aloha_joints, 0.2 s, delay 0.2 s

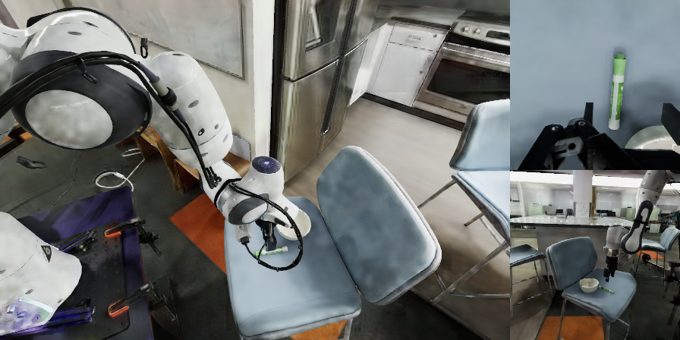R joints -12 51 5 -115 -21 167 23, 556 -47 105, 1 -1 -100, 24 97 -1, 72. Camera 349 -415 849, 30 64 -71, 90 -44 -2
[-0.214, 0.895, 0.080, -2.005, -0.362, 2.913, 0.407, 0.81]

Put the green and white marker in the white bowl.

[-0.244, 0.931, 0.103, -1.955, -0.350, 2.883, 0.381, 0.82]
